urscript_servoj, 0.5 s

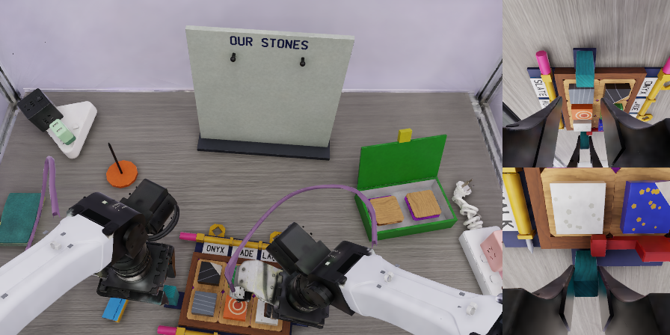R joints 43 95 55 -36 -9 -37, 213 -93 36, 6 28 -96, 99 -14 2, 22. L joints -28 93 65 -62 -3 -110, 243 148 89, 2 4 -100, 99 -14 1, 40. Camera -11 2 861, 54 -1 -84, -1 -100 1
servoj([0.7530, 1.6647, 0.9599, -0.6276, -0.1567, -0.6493]) # right
rq_move(190) # right
servoj([-0.4917, 1.6182, 1.1278, -1.0828, -0.0521, -1.9261]) # left
rq_move(138) # left

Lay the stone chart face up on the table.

rq_move(255) # right
servoj([-0.4885, 1.7005, 1.2117, -1.0823, -0.0550, -1.3332]) # left
rq_move(137) # left
